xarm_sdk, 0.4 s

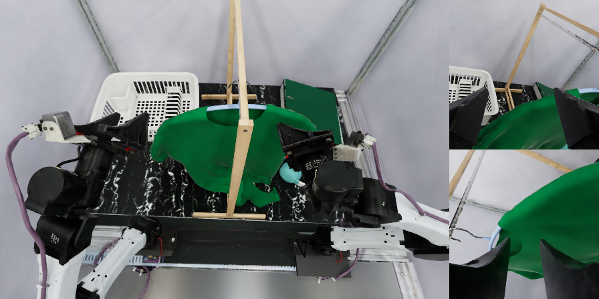R 184 -96 453, 99 14 -6, 1 -41 -91, 38. L 178 260 501, 95 -17 25, -26 -87 41, 86. Camera -135 45 918, 50 0 -87, 3 -100 2
right.set_servo_cartesian([184.4, -95.6, 452.7, -93.5, -23.8, -80.6])
right.set_gripper_position(371)
left.set_servo_cartesian([177.7, 259.6, 500.8, 58.2, -61.4, 108.5])
left.set_gripper_position(850)

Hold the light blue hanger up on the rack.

right.set_servo_cartesian([183.0, -57.8, 465.5, -90.3, -9.6, -84.5])
right.set_gripper_position(365)
